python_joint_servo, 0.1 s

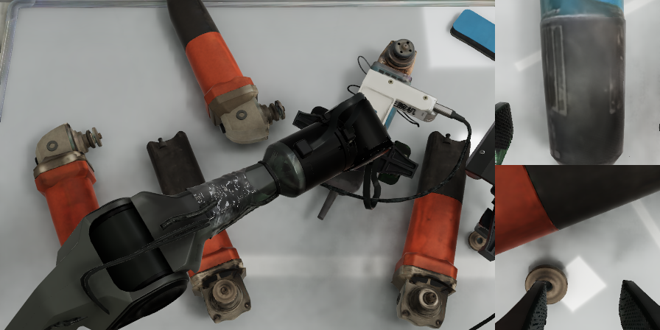R joints -11 92 -39 11 36 -73, 250 -334 54, 8 10 -99, 79 -61 0, 42. L joints -57 137 -121 14 60 -36, 337 -140 99, 31 -16 -94, -46 -89 0, 85. Camera 3 2 886, 37 1 -93, -1 -100 -1
right.servo_j([-0.194, 1.601, -0.679, 0.197, 0.636, -1.271])
right.gripper.move(0.042)
left.servo_j([-0.996, 2.395, -2.110, 0.245, 1.055, -0.622])
left.gripper.move(0.085)

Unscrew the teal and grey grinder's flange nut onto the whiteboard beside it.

right.servo_j([-0.192, 1.606, -0.845, 0.163, 0.726, -1.013])
right.gripper.move(0.051)
